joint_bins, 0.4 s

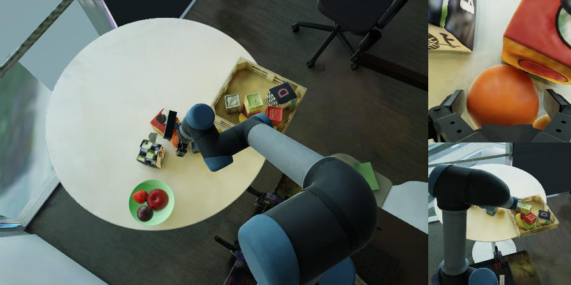R joints -211 -64 114 -151 -75 -52, 601 -130 32, 29 12 -95, 38 -92 0, 84. Camera 351 57 983, 14 -24 -96, -86 -51 1

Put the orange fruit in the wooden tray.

128 128 128 129 128 128 83
